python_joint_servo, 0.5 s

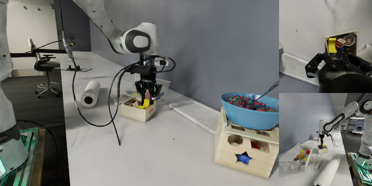R joints -6 11 8 -121 -8 132 -19, 569 -3 80, 0 -7 -100, -44 89 -6, 44. Camera 213 -620 362, 43 85 -32, 90 -44 4
arm.servo_j([-0.113, 0.193, 0.136, -2.113, -0.145, 2.311, -0.325])
arm.gripper.move(0.044)

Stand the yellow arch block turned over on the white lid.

arm.servo_j([-0.113, 0.193, 0.136, -2.113, -0.145, 2.311, -0.324])
arm.gripper.move(0.000)
